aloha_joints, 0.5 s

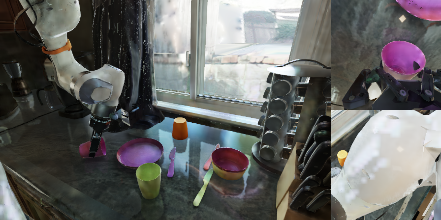R joints -7 12 26 -147 28 145 -139, 351 188 34, -26 28 -92, -74 -67 1, 70. Camera -12 -356 457, 80 45 -41, 47 -88 -4
[-0.123, 0.203, 0.458, -2.567, 0.492, 2.538, -2.423, 0.78]

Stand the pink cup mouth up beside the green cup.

[-0.105, -0.004, 0.454, -2.599, 0.063, 2.324, -1.769, 0.33]
